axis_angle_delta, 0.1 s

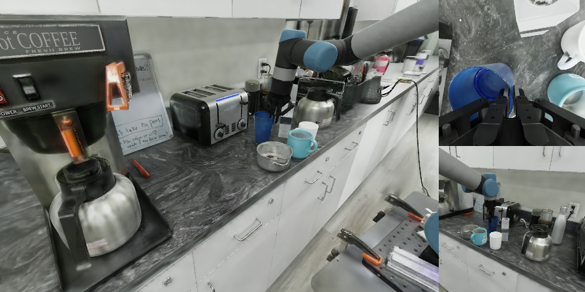R 593 68 113, 9 5 -99, -86 -50 -10, 5. Camera 47 639 425, 75 -44 -49, -52 -85 -2

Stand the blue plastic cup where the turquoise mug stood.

position: 0.1 0.0 1.8; rotation: -0.07 -1.00 -0.02 0.4; gripper: 0.0
